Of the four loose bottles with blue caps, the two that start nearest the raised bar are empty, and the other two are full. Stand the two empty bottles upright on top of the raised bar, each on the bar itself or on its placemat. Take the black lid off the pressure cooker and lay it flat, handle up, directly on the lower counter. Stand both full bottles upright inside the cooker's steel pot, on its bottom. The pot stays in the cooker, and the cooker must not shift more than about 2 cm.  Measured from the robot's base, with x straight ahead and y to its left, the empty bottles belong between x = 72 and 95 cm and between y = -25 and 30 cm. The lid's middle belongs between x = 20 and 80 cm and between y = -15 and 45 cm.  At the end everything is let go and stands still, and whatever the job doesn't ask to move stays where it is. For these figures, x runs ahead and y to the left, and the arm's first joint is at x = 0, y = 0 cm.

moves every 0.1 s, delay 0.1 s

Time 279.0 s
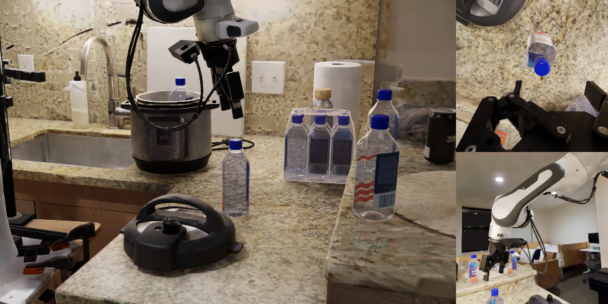C516 R508570549518598504472501596087e386470514

R498519498
R496511499
R496507498
R495506498
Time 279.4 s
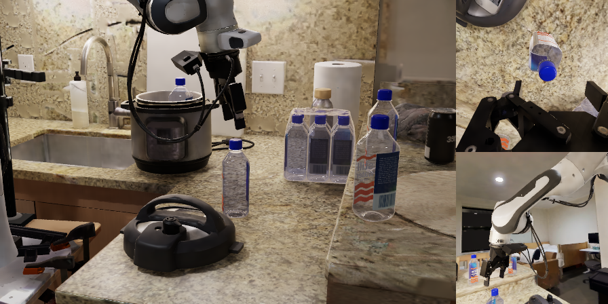C516 R509574548518598504473501596087e389470515

R495507498
R495506499
R496505499
R498502500
hold
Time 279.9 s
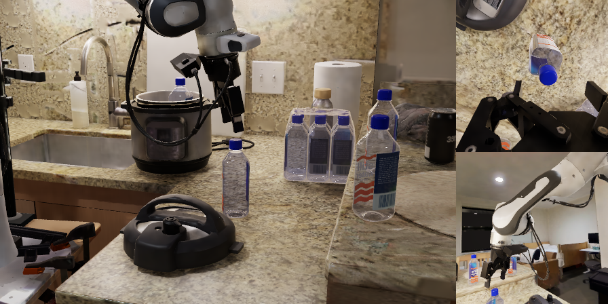C516 R508576548517598504474500597087e388470515

hold
hold
R501509500
R503519500
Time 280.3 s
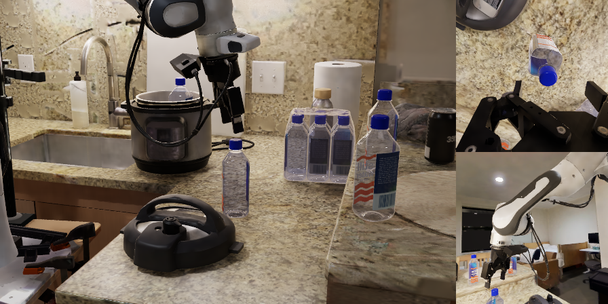C516 R508576548517598505473500596087e389470515

R504527500
R506532500
R506524500500500501460
R505514500500500501460
